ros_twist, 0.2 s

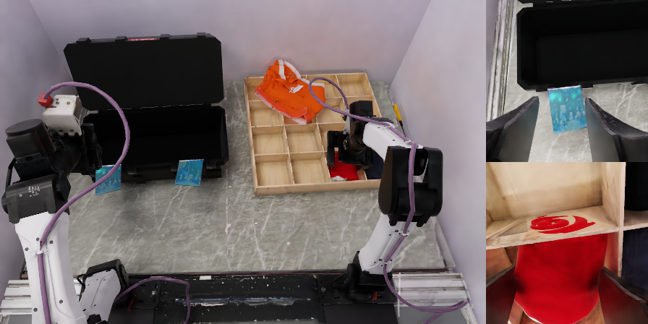R 363 -328 35, 30 -3 -95, -9 -100 0, 78. L 261 344 294, 87 0 -49, -1 -100 -1, 49. Camera -180 16 949, 52 -3 -85, -2 -100 2

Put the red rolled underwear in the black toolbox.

right_twist: {linear: {x: 0.002, y: 0.004, z: 0.107}, angular: {x: 0.00, y: -0.02, z: 0.00}}
right_gripper: {position: 0.071}
left_twist: {linear: {x: 0.000, y: 0.000, z: 0.000}, angular: {x: 0.00, y: 0.00, z: 0.00}}
left_gripper: {position: 0.050}
